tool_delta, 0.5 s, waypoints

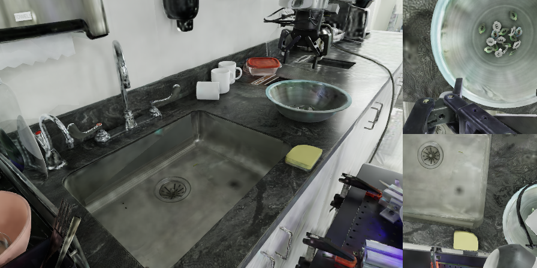R 303 254 822, -3 100 0, 80 2 -60, 85. Camera 572, -2 52 86, 100 3 0

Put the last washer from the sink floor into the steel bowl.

R502507499498502502501
